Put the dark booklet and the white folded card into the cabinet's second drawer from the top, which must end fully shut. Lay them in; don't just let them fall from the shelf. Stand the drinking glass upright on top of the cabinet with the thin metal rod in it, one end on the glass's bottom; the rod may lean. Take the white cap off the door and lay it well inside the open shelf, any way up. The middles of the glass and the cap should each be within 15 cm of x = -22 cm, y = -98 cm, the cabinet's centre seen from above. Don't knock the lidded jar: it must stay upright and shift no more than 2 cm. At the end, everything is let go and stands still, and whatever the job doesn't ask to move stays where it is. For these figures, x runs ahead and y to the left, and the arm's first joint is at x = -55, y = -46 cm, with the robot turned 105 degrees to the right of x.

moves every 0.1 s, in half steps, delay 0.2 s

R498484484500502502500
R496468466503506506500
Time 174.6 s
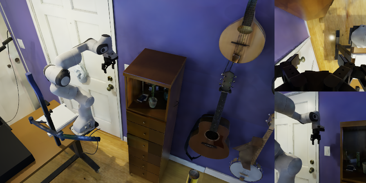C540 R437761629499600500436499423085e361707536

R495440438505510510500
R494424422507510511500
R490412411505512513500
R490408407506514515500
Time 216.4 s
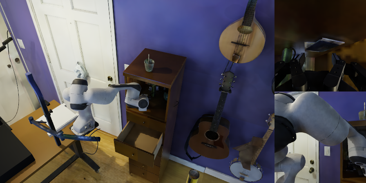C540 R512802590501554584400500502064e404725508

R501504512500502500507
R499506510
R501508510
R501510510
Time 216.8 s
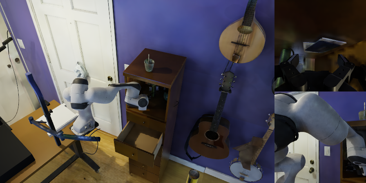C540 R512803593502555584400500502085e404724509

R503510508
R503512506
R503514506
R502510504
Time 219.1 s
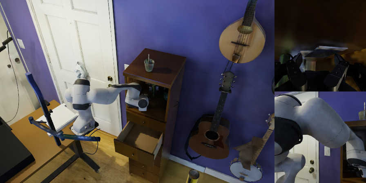C540 R513807595503555584400500503070e407726508

R496506500
R496506500
R496506500
R496506500
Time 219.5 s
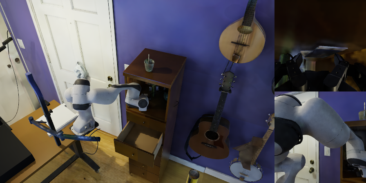C540 R513807595502555584400500503069e407726508

R496506500
R496498500
R496492500
R496486496
R499482492500502500460
R496480480500500500460
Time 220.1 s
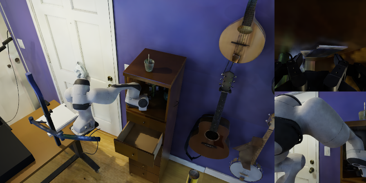C540 R512806595502555583400500502064e407726508

R495478470500500500460
R495480468500500500460
R500500500500500500465
R500500500500500500475
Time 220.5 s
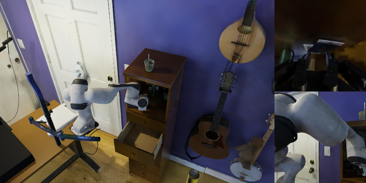C540 R512803591502555584400500503031e404725508

R504500502500500500484
R504492485500502500494
R499494494
R500498504
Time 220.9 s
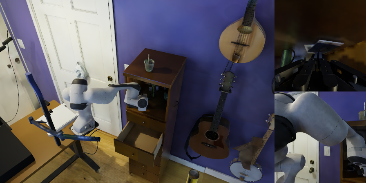C540 R512803590502555584400500503002e403725508

hold
hold
hold
hold
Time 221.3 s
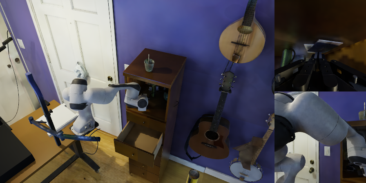C540 R511803590502555584400500503002e403725508

hold
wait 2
R496500504500496498540
R495502507500492496540
R495504509498490496540
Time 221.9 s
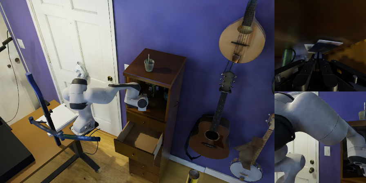C540 R511802590502555583400500503003e403724508

R497506506498490496540
R495506507500490496540
R495508507500492496540
R495506507500492496540
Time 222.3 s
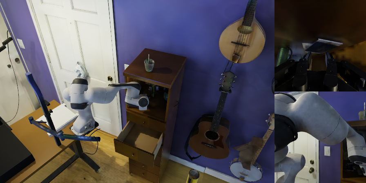C540 R510803592498556583400503495041e404725509

R495506509498490496535
R495506509500490498525
R497506506500492498516
R498510502500496498507
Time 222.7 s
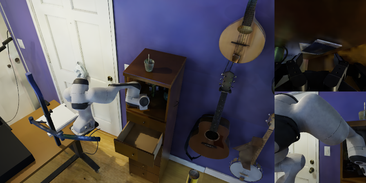C540 R509804593495557582401505490073e405725509

R500512500
R500512502
R500510502
R500508502
